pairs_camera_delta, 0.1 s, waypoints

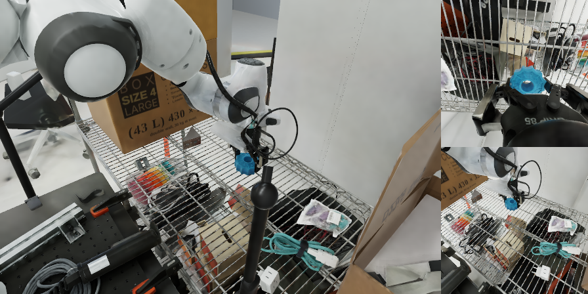R 86 59 902, 2 80 60, -70 -43 58, 82. Camera 626, 0 -80 -61

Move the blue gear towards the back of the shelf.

position x=+5 y=+12 z=+12 rotation rx=-0.1 ry=-0.8 rz=+0.7 grip=-40
